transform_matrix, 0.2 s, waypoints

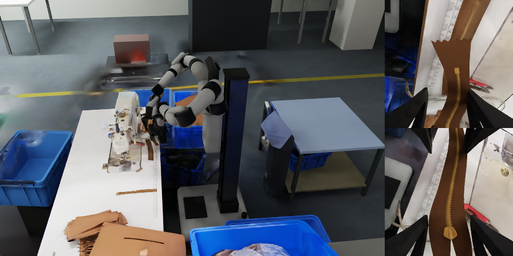R 394 -59 85, 7 63 -77, 91 27 30, 47. L 367 34 79, 26 -18 -95, 94 28 21, 41. Base. Camera 324 1641 1245, -9 -82 -56, -99 11 0
right matrix: -0.404 0.912 0.067 0.394 0.724 0.274 0.633 -0.059 0.559 0.304 -0.771 0.085; gripper: 0.047
left matrix: -0.232 0.936 0.263 0.367 0.941 0.284 -0.182 0.034 -0.246 0.206 -0.947 0.079; gripper: 0.041
base: 0.000 0.000 0.000

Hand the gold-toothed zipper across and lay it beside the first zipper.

right matrix: -0.408 0.911 0.061 0.393 0.717 0.278 0.639 -0.058 0.565 0.304 -0.767 0.086; gripper: 0.058
left matrix: -0.232 0.936 0.263 0.370 0.943 0.283 -0.175 0.034 -0.239 0.207 -0.949 0.080; gripper: 0.032
